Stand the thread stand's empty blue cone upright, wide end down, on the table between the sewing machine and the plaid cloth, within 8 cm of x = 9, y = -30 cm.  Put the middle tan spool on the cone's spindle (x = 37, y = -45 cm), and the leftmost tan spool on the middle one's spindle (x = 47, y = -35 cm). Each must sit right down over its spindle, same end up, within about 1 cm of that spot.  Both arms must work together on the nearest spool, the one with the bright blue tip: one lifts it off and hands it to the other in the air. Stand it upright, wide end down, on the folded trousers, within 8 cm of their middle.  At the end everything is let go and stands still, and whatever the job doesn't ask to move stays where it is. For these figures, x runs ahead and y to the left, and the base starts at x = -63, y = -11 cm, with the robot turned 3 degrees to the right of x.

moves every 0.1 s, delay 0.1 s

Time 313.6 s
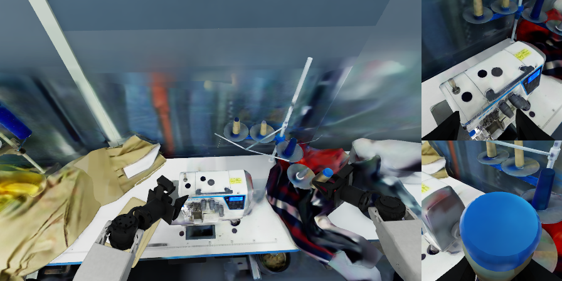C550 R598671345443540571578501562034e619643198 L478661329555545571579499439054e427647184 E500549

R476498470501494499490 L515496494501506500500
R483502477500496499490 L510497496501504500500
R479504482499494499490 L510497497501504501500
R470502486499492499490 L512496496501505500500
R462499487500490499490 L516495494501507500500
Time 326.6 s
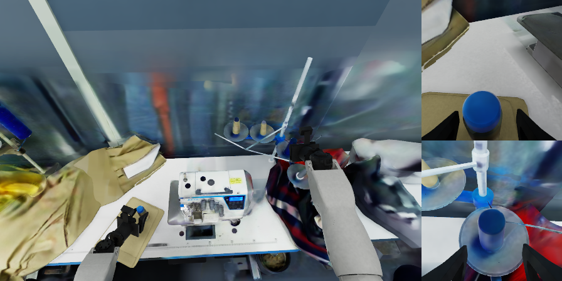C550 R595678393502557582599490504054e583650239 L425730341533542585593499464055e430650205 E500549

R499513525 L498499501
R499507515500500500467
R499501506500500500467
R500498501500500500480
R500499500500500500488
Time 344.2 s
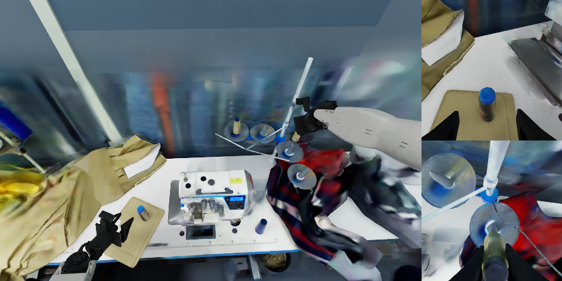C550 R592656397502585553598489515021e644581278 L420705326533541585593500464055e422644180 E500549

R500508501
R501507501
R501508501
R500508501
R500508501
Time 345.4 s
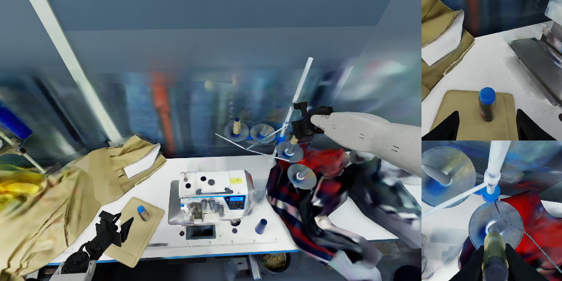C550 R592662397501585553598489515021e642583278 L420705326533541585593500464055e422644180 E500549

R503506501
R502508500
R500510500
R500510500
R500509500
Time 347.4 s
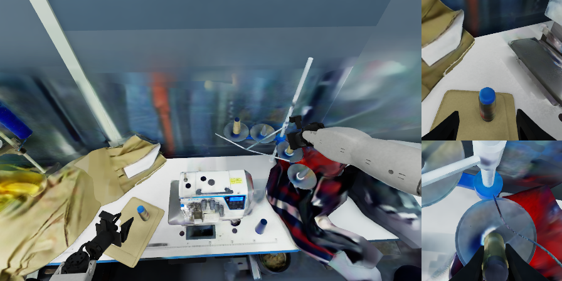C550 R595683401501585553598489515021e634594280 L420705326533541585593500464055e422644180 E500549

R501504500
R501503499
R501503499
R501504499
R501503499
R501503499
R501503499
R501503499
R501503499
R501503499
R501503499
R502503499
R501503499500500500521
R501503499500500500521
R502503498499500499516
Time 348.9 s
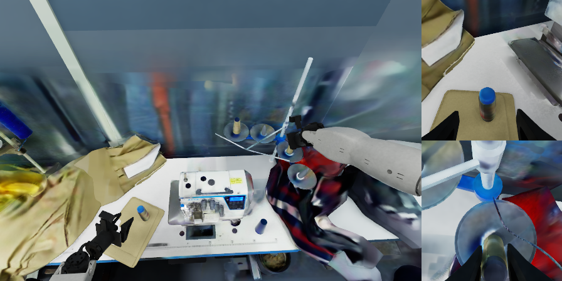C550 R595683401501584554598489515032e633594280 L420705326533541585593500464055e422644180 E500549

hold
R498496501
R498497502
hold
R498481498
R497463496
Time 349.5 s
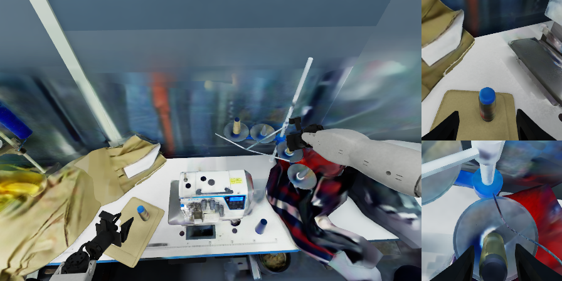C550 R595684400502585553598488515040e634594280 L420705326533541585593500464055e422644180 E500549

R493444497
R499433501
R487438504
R471448505
R461471507501498501509
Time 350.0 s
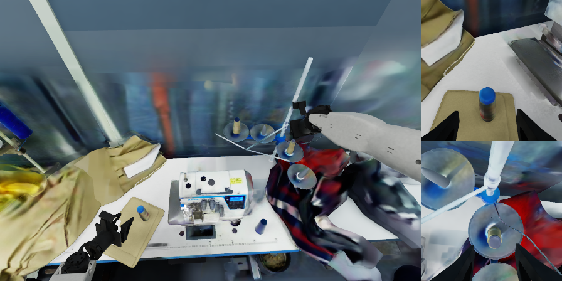C550 R591660399503585553598488513040e640587279 L420705326533541585593500464055e422644180 E500549

R453488509500496502509
R457497510500497501505
R471500506
R474500507
R471501509e479497517
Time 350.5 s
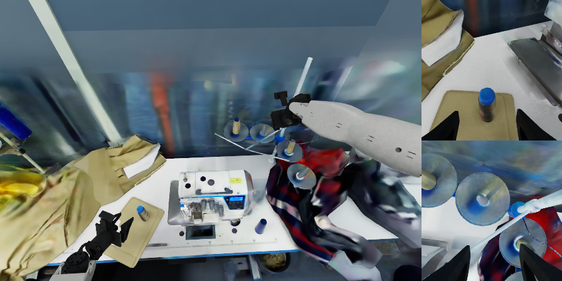C550 R571654403499584553598490518048e631587286 L420705326533541585593500464055e422644180 E500549

R466501511499499499500e475496520
R470496510
R468493511
R467496512
R466500512500499500500
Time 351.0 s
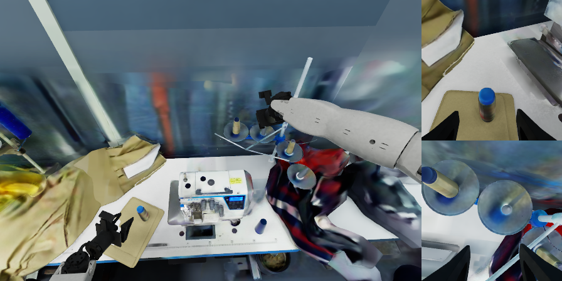C550 R558655406500585552598489519048e622587293 L420705326533541585593500464055e422644180 E500549

R473499508e481494513
R470499509e479493514
R468498514501499500500
R466499517501499500500
R473499509
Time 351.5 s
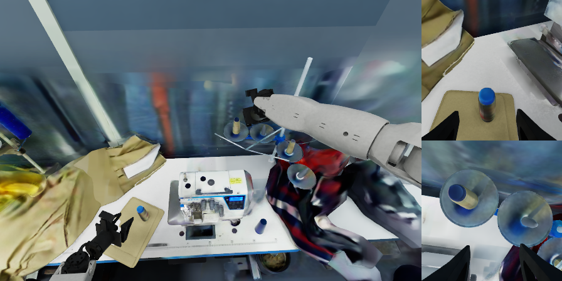C550 R546657411500586551597489520048e610586299 L420705326533541585593500464055e422644180 E500549

R477505510
R480512514
R488520519
R485523517
R487525516
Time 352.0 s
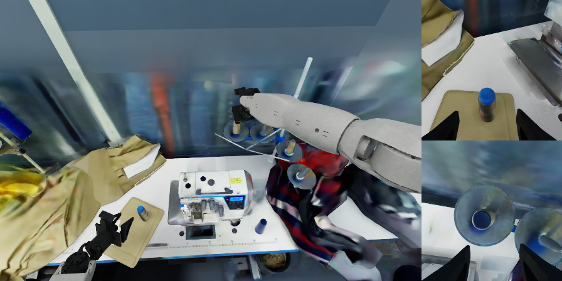C550 R536661419499585552597489521048e596588303 L420705326533541585593500464055e422644180 E500549

R493529515
R498529514
R499527513
R497516508500500500467
R496506502501500500467e489507498
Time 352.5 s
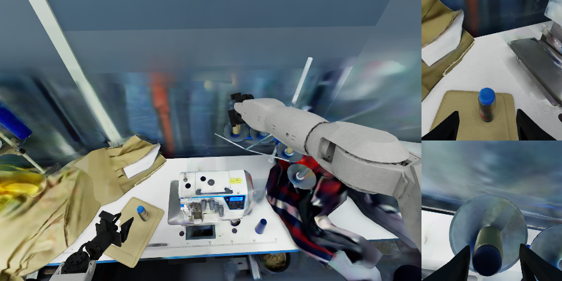C550 R534673426499586552597489521042e580592305 L420705326533541585593500464055e422644180 E500549

R497500500501499500480e499505498
R502502499500500500490
R504503499499501500490
R503502500500501500490
R499484498
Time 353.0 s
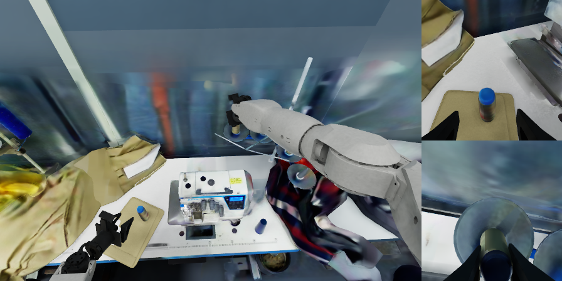C550 R532674426498585552597489522026e578593305 L420705326533541585593500464055e422644180 E500549

R498468496
R497451497
R498440500
R496444501
R497455502
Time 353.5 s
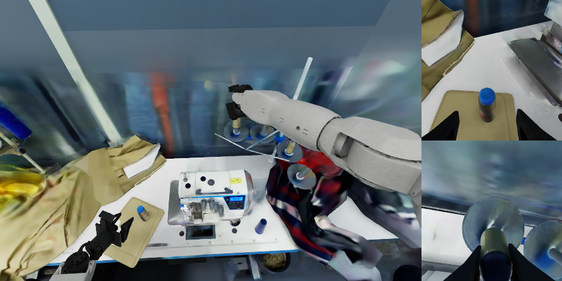C550 R531658423499585552597489521026e587589305 L420705326533541585593500464055e422644180 E500549

R500478500
R500493500
hold
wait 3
R515499497500498499490
R530499493500497498490
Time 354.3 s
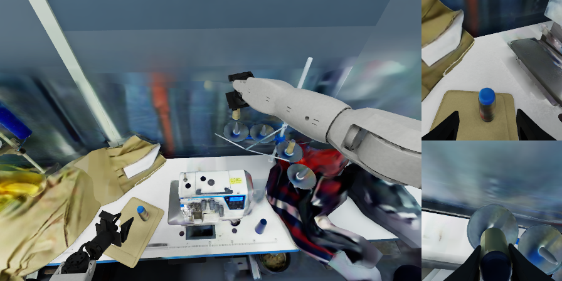C550 R530649424498585553597489522026e591585306 L420705326533541585593500464055e422644180 E500549

R530499496
R534498498501500498490
R534497495501498498490e530488494
R533497493501497498490e532487493
R536492495502498498490
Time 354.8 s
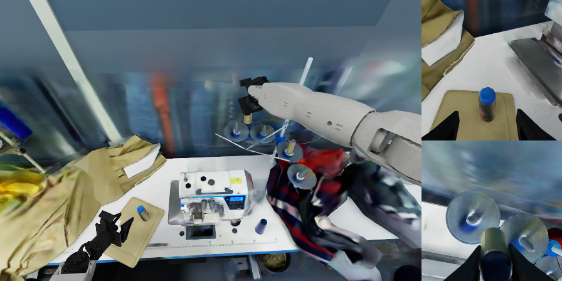C550 R544652419498586551595486527026e604583303 L420705326533541585593500464055e422644180 E500549

R541488499503499498490
R539491498502498498490
R529502499
R521511500501499499490
R510513501
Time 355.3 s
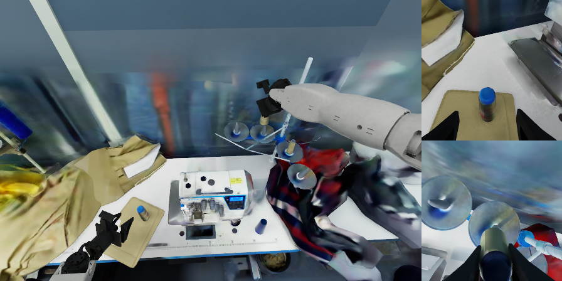C550 R561651417500585553594483528026e616580299 L420705326533541585593500464055e422644180 E500549

R502511502
R501512502
R500512503
R501515503
R501516503
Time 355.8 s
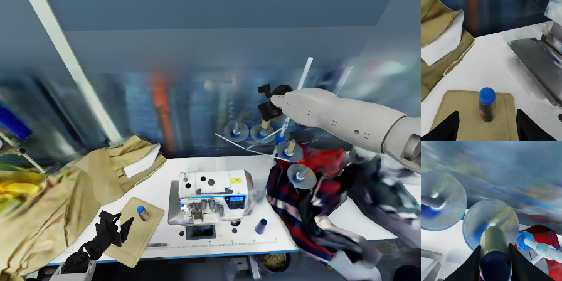C550 R563657418499585553594482529026e616582298 L420705326533541585593500464055e422644180 E500549

R501520503e491516498
R501522504e489518498
R502524501
R500519501
R500512503
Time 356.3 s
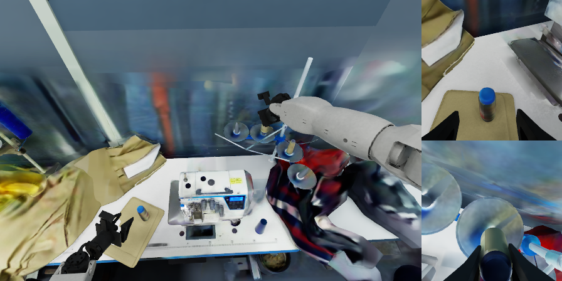C550 R564666419499585553594482529026e612587298 L420705326533541585593500464055e422644180 E500549

R500508504
R499506503
R499506503
R499506502
R500507502
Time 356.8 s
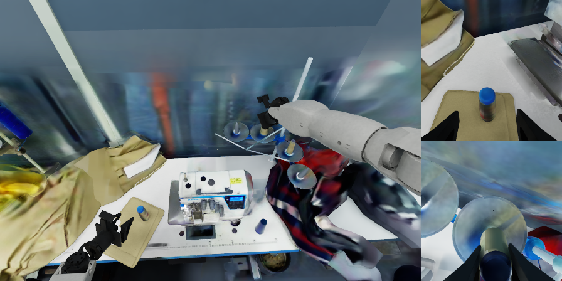C550 R565670420499585553594482529026e609589298 L420705326533541585593500464055e422644180 E500549

R500506502e495509498
R499503502e497508498
R498504499
R499502499
hold
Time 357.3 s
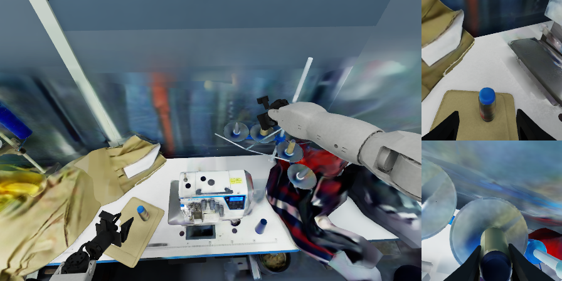C550 R565672421499584554594482529026e608592298 L420705326533541585593500464055e422644180 E500549

hold
hold
R499499501500500500519
R500500500500500500519
R499500500500500500515
hold
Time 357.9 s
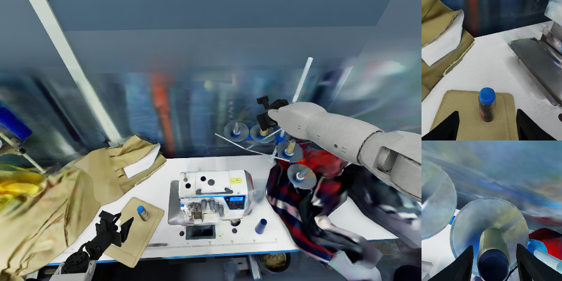C550 R565672421499584554594482529043e608592298 L420705326533541585593500464055e422644180 E500549

hold
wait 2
R498486498
R496472496
R494461491501502502500
R499451492503504503500
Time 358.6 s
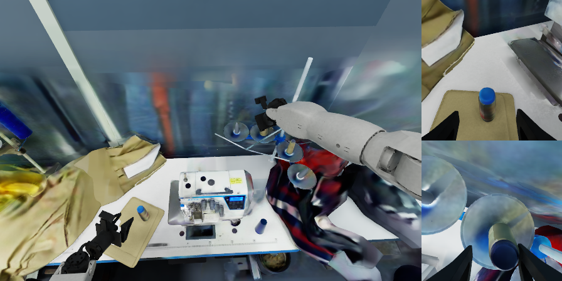C550 R562668418499585553594483529044e611591297 L420705326533541585593500464055e422644180 E500549

R502454482504507506500
R502460473504510508500
R501465468504511509500
R501472465504511509500
R500480471503509507500
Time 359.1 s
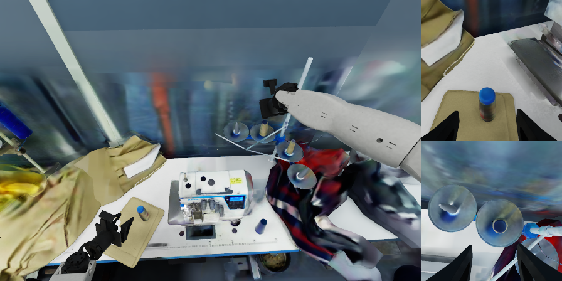C550 R560644409498580560599493513044e625588290 L420705326533541585593500464055e422644180 E500549

R500484478502506505500e519495489
R502491490501504503500e511493495
R503496498
R502496502
R502496502
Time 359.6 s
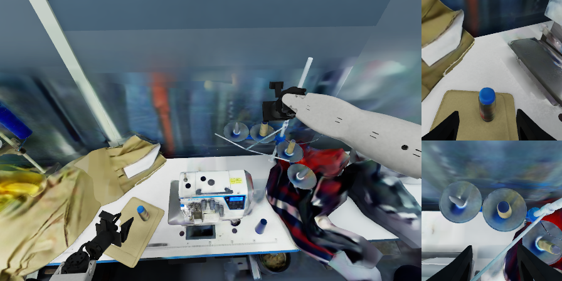C550 R560640400497579561600500505044e632588285 L420705326533541585593500464055e422644180 E500549

R502496502
R502497502
R501497501
hold
hold
hold
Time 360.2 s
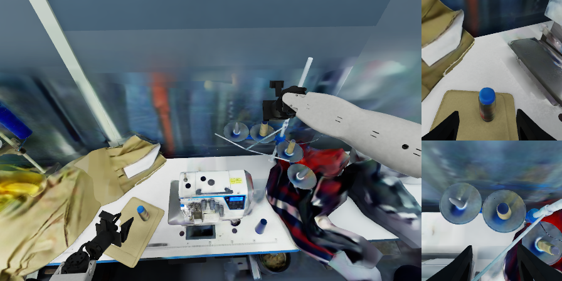C550 R560639401497579562600500505044e632588285 L420705326533541585593500464055e422644180 E500549

hold
hold
hold
hold
hold
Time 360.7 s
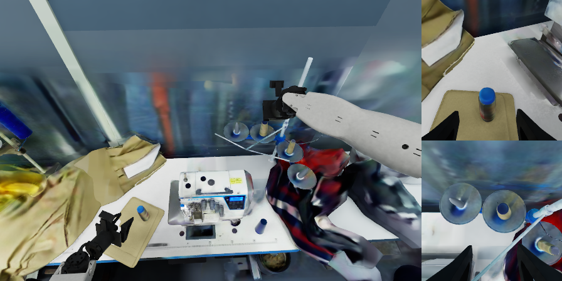C550 R560639401497579562600500505044e632588285 L420705326533541585593500464055e422644180 E500549

hold
hold
hold
hold
hold
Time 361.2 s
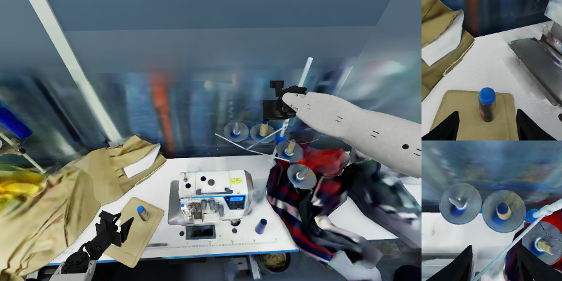C550 R560639401497579562600500505044e632588285 L420705326533541585593500464055e422644180 E500549

done
